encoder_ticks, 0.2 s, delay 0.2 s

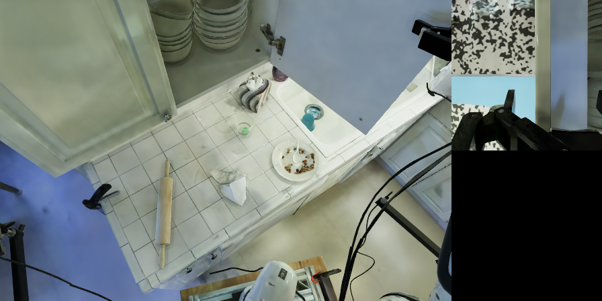R joints 48 -48 -50 -72 -18 114 -23, 391 -375 842, 95 4 -32, -4 100 0, 83. Camera 56 98 1201, 44 -11 -89, -24 -97 0
2593,1503,1481,1228,1849,3342,1781,83

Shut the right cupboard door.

2494,1459,1581,1109,1858,3356,1821,83
